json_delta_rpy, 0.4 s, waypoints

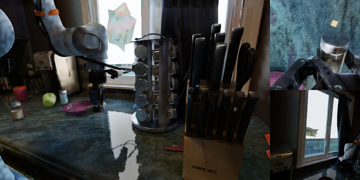R 382 -15 65, -10 3 -99, -93 -35 8, 44. Camera -47 -405 278, 88 42 -24, 42 -91 -4

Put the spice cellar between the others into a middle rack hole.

{"arm": {"position": {"x": 2.6, "y": 23.0, "z": 28.8}, "rotation": {"roll": -25.3, "pitch": -15.5, "yaw": 7.7}, "grip": 0.04}}
